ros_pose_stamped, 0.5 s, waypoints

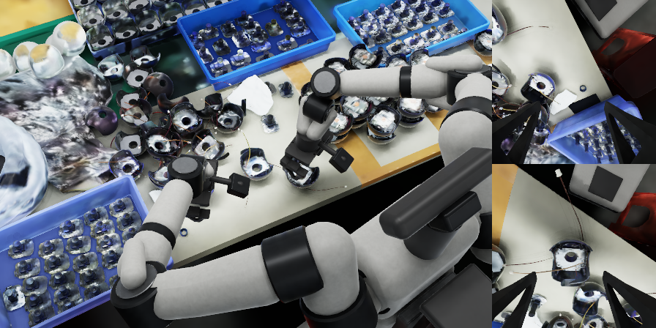R 373 -149 80, 0 -1 -100, -33 94 0, 89. L 413 124 130, 2 -1 -100, -72 69 -2, 89. Camera -141 409 1282, 42 -31 -85, -59 -80 0
right_pose: {position: {x: 0.3726, y: -0.1487, z: 0.0797}, orientation: {x: 0.168, y: -0.986, z: 0.003, w: 0.002}}
right_gripper: {position: 0.0891}
left_pose: {position: {x: 0.4135, y: 0.1242, z: 0.1301}, orientation: {x: -0.393, y: 0.919, z: -0.010, w: 0.006}}
left_gripper: {position: 0.0893}

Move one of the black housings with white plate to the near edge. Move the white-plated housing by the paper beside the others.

right_pose: {position: {x: 0.3739, y: -0.1473, z: 0.0803}, orientation: {x: 0.167, y: -0.986, z: 0.000, w: 0.000}}
left_pose: {position: {x: 0.4956, y: 0.0819, z: 0.0880}, orientation: {x: -0.094, y: 0.996, z: -0.002, w: 0.001}}
